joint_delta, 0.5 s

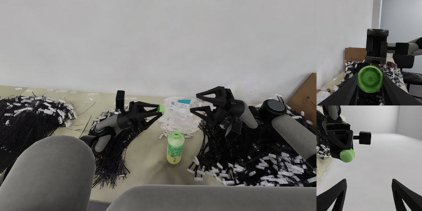R joints 0 47 -10 -115 -51 -70 9, 401 -52 346, 2 99 13, -1 -13 99, 61. L joints 18 51 -8 -122 52 -15 -68, 404 66 308, 9 -95 31, -99 -8 6, 30. Torso joints 700. Base. Camera 66 61 688, 69 1 -72, 1 -100 0

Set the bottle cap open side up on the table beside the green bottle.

R520470520504526477452501 L559626556413461567681470 B500500500
